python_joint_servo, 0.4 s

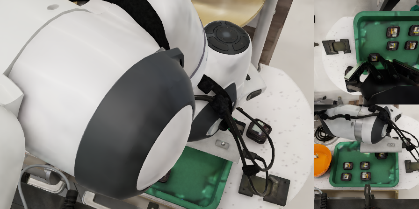R joints -11 57 -2 -104 3 161 -18, 580 -139 32, -1 0 -100, -4 100 0, 43. Camera 153 -209 954, 44 18 -88, 38 -93 0
arm.servo_j([-0.200, 0.988, -0.035, -1.821, 0.050, 2.802, -0.310])
arm.gripper.move(0.043)

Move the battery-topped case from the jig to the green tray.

arm.servo_j([-0.216, 1.022, -0.026, -1.788, 0.060, 2.810, -0.314])
arm.gripper.move(0.033)
